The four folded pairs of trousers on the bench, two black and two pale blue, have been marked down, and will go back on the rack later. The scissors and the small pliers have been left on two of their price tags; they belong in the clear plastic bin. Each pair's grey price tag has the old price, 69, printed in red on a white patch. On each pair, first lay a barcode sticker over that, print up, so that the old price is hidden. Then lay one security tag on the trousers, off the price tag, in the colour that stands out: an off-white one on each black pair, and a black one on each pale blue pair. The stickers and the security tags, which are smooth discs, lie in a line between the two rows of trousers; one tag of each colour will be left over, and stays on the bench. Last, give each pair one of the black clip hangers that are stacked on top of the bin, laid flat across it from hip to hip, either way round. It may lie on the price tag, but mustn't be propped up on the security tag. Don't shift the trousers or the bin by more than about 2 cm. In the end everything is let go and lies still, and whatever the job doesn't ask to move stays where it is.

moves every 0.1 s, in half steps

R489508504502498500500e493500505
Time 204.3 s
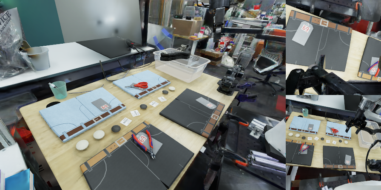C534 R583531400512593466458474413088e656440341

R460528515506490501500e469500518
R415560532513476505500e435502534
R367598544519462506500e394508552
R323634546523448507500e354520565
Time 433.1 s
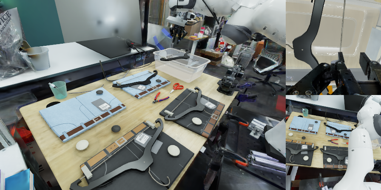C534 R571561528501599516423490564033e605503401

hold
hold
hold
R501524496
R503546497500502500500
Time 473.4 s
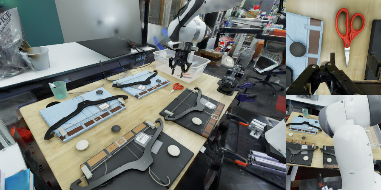C534 R566595453500600500578500437058e592469354

R497492503500492500500
R497494503
R499498504
R501500504
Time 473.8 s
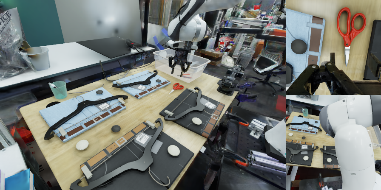C534 R566594453500600500580500440058e593468354

R501502504
hold
hold
hold
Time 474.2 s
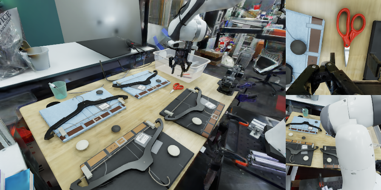C534 R566594453500600500580500440058e593468355

hold
hold
hold
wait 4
R498526491500502500482
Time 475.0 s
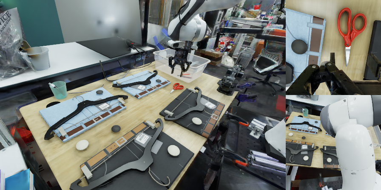C534 R566594453500600500580500440057e593468355

R494548480500502500482
R492572472500504500485
R491586467502504500495
R497568477
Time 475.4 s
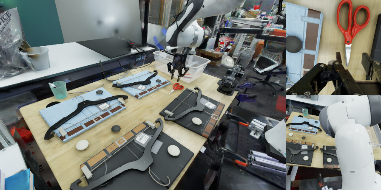C534 R564601450500600499580500440040e591470355

R500564484
R500556490
R500552490
R501540494
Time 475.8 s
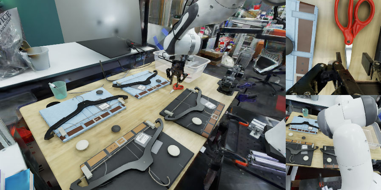C534 R563610447501600500580499439040e588475356

R500536498
R500534500
R500532502
R499530504
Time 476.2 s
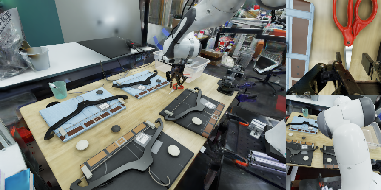C534 R564614446501600500579499439040e587477356

R499528506
R499528506
R499528506
R499526506
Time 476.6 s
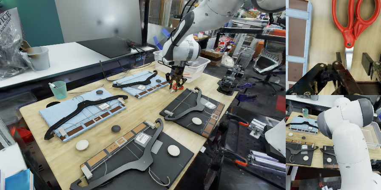C534 R564617445501600500579499439040e586478357

R498520508
R498514508
R498510508
R499508506
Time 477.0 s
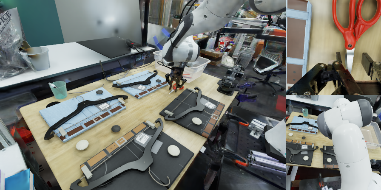C534 R564618446501600500579499439040e586479358

R499508506
R501508504
R501506504
R500504502
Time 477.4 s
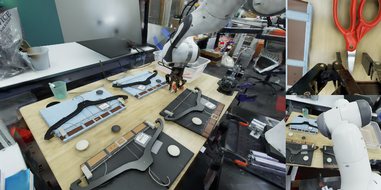C534 R564619446500600500579500439040e585480358

R500500502
hold
hold
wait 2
R500498498500502500460
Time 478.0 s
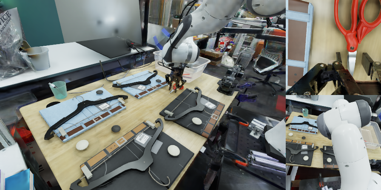C534 R563620446500600501579501439040e585480358

R500498498500502500460
R500498498500502500463
R500498498500500500473
R500498498498500498483
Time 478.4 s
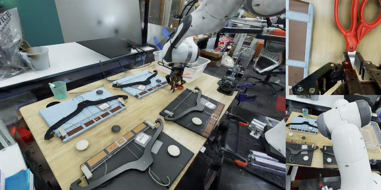C534 R563619447500600501579501439016e585480358

R500498498498500498485
R500498498498500498485
R500498498498500498485
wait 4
R504472499
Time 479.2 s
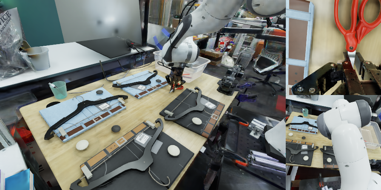C534 R563619446500600500579500439016e585480357

R504444501
R500418498500504500490
R497402493499506504490
R497394487499512504490
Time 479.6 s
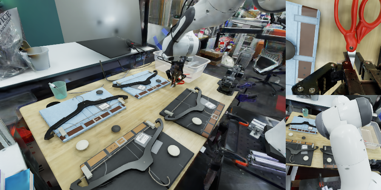C534 R563609449502600502579499438016e587476354

R502394482497518505490
R506396481497522505490
R507400479497524505490
R509404486497524505490
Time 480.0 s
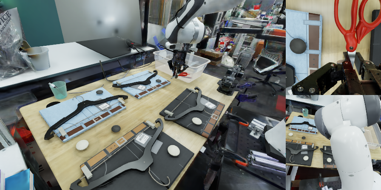C534 R563594450502600502572500431016e591469350

R510406492497524505490
R515410505495526505490
R518414519495526503490
R520426537497524503490
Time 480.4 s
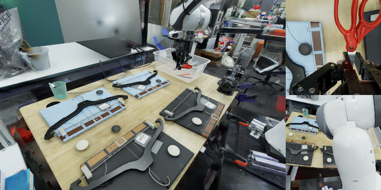C534 R566581452502600501562500422016e596464349

R519434551497524503490
R520450564497524503490
R524462573497524503490
R528474584500524502490
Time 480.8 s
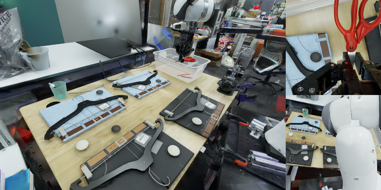C534 R570572462500600501552500415016e597463353

R529486591500524502490
R524500592500524500490
R520508593500524502490
R514514593500524502490
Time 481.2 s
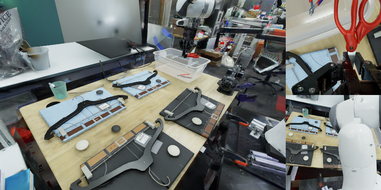C534 R578570474502600501541500409016e597467362

R511514595499524504490
R511514597499524504490
R511514599499524504490
R510512601499524506490
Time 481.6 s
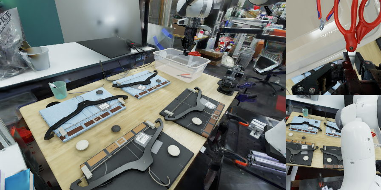C534 R582570486503600501531500405016e596473370

R510512601499524506490
R512512601499524506490
R512512601499524506490
R502542580499518506490
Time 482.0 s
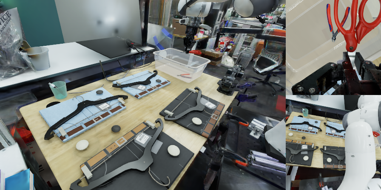C534 R588570500503600500518500402016e598481383

R493570560501514506490
R485594540501508506490
R481606531501506504490
R482606533503502505490
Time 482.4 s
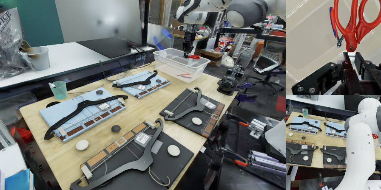C534 R589582504504600498513498401016e598489389

R484604535505502507490
R488602534505502507490
R489600532504502509490
R487572530504502509490
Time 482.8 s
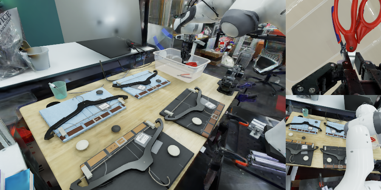C534 R589595505504600498513497401016e598496392

R486566528504500509490
R484558525506500510490
R483558523506500510490
R485546521506500510490
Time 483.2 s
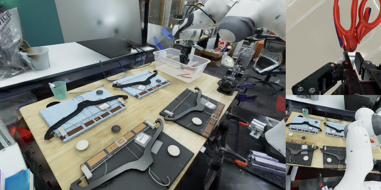C534 R590604506504600498512497401016e598501394

R485542521504500509490
R487538522504500509490
R487536522506500510490
R487534522506500510490
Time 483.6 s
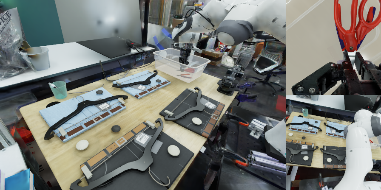C534 R590608506505600498513497401016e597504395

R485532519506500510490
R485530519504500509490
R485530519504500509490
R487528520504500511490
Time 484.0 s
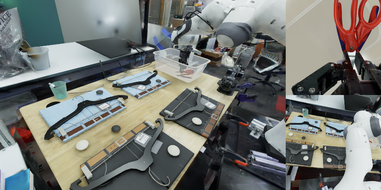C534 R589612506505600498513497401016e597506395

R487522520506500512490
R487516520506500512490
R485512519504500509490
R486510517504500509490
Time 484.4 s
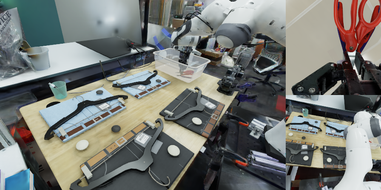C534 R589613507504600498513498401016e598507396

R486510517504500509490
R491510514504500509490
R496508509503500505490
R499504506
